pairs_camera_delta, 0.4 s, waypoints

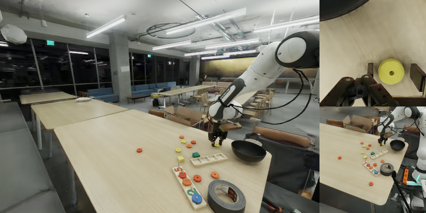R 389 260 877, 1 97 23, -96 8 -28, 53. Camera 488, -1 -97 -25

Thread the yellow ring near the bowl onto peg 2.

position x=-1 y=+0 z=+3 rotation rx=+0.8 ry=-0.2 rz=+0.2 grip=-1
